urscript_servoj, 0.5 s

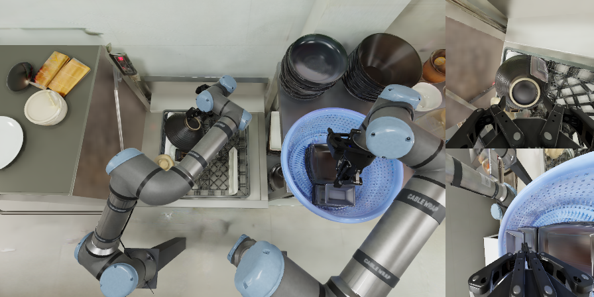R joints 53 -87 74 -47 -102 -118, 332 -442 551, -52 12 -84, 85 -6 -53, 4. L joints 55 -35 48 -74 -71 -60, 697 70 201, -18 54 -82, 26 -78 -57, 88. Camera 229 -89 1268, 29 1 -96, 2 -100 -1
servoj([0.9293, -1.5229, 1.2981, -0.8198, -1.7866, -2.0648]) # right
rq_move(243) # right
servoj([0.9542, -0.6072, 0.8334, -1.2853, -1.2308, -1.0385]) # left
rq_move(0) # left

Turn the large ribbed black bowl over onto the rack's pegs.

servoj([0.9293, -1.5226, 1.3035, -0.8251, -1.7894, -2.0612]) # right
rq_move(255) # right
servoj([0.9566, -0.5883, 0.8146, -1.2770, -1.2339, -1.0391]) # left
